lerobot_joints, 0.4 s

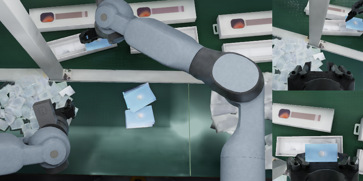R joints -151 -87 103 59 153 -41 44, 589 130 76, 15 24 -96, 30 -93 -19, 86. L joints 135 26 -75 -140 -131 -19 -67, 371 229 105, 52 9 -85, 27 -96 6, 42. Camera 148 -2 1265, 22 0 -97, 2 -100 0
{"right_j1.pos": -151.5, "right_j2.pos": -87.3, "right_j3.pos": 103.0, "right_j4.pos": 59.2, "right_j5.pos": 152.7, "right_j6.pos": -40.9, "right_j7.pos": 43.8, "right_grip.pos": 83, "left_j1.pos": 134.5, "left_j2.pos": 26.3, "left_j3.pos": -75.1, "left_j4.pos": -139.6, "left_j5.pos": -131.0, "left_j6.pos": -18.9, "left_j7.pos": -67.1, "left_grip.pos": 40}

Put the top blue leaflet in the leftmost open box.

{"right_j1.pos": -153.3, "right_j2.pos": -91.5, "right_j3.pos": 98.9, "right_j4.pos": 50.9, "right_j5.pos": 151.1, "right_j6.pos": -41.5, "right_j7.pos": 38.2, "right_grip.pos": 82, "left_j1.pos": 134.5, "left_j2.pos": 26.3, "left_j3.pos": -75.1, "left_j4.pos": -139.6, "left_j5.pos": -131.0, "left_j6.pos": -18.9, "left_j7.pos": -67.1, "left_grip.pos": 41}
